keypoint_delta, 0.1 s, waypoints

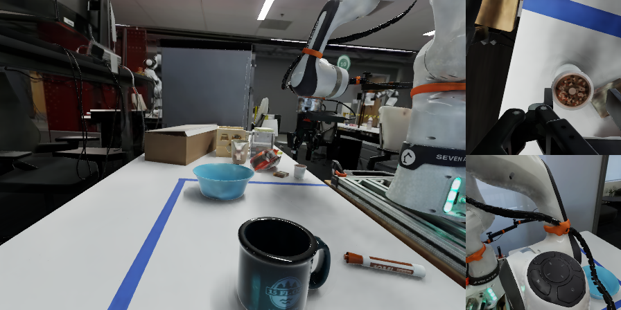R 271 180 830, -2 100 -1, -95 -3 -30, 56. Camera 258, 1 22 98, 100 -6 0

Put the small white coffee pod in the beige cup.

R497518503510499505502503500
